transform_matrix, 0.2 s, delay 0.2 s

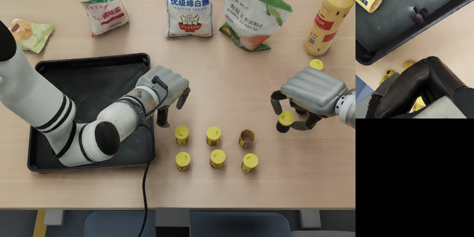R 331 -211 106, -26 35 -90, 70 71 7, 29, tips -19 95 120, -35 120 144, -32 75 86, -48 77 74, -62 75 62. L 355 24 69, -25 -17 -95, 85 -50 -13, 44, tips 4 90 125, 20 129 145, 21 76 82, 37 80 72, 54 79 61. Camera 6 -17 867, 39 3 -92, 2 -100 -3
right matrix: -0.660 0.704 -0.263 0.331 0.617 0.707 0.347 -0.211 0.430 0.067 -0.901 0.106; gripper: 0.029; thumb: -0.019 0.095 0.120; index: -0.035 0.120 0.144; middle: -0.032 0.075 0.086; ring: -0.048 0.077 0.074; little: -0.062 0.075 0.062
left matrix: 0.456 0.854 -0.250 0.355 0.848 -0.502 -0.168 0.024 -0.269 -0.135 -0.954 0.069; gripper: 0.044; thumb: 0.004 0.090 0.125; index: 0.020 0.129 0.145; middle: 0.021 0.076 0.082; ring: 0.037 0.080 0.072; little: 0.054 0.079 0.061

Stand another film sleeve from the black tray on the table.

right matrix: -0.749 0.582 -0.315 0.327 0.505 0.811 0.296 -0.194 0.428 0.063 -0.902 0.108; gripper: 0.022
left matrix: 0.367 0.914 -0.176 0.368 0.930 -0.365 0.043 0.082 -0.025 -0.180 -0.983 0.073; gripper: 0.050; thumb: 0.003 0.090 0.125; index: 0.020 0.128 0.145
